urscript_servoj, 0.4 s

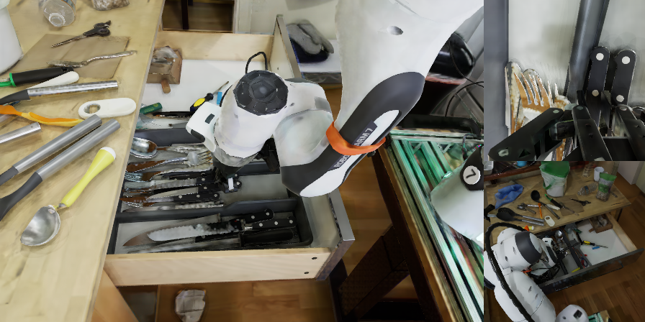R joints 32 38 -35 -138 -9 180 -4, 519 -94 64, 18 -33 -92, -26 89 -37, 22. Camera 496 359 630, -4 -66 -75, -100 -1 6
servoj([0.5568, 0.6596, -0.6054, -2.4114, -0.1563, 3.1420, -0.0660])
rq_move(191)

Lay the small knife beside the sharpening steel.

servoj([0.5613, 0.6547, -0.6015, -2.4184, -0.1542, 3.1387, -0.0668])
rq_move(189)
